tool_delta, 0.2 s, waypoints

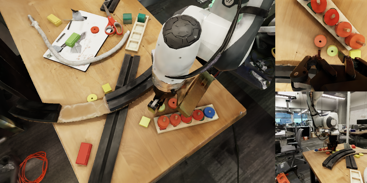R 78 585 255, 1 100 1, -60 2 -80, 54. Camera 606, -1 89 45, 100 1 0

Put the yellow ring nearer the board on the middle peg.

R501510506499500500460
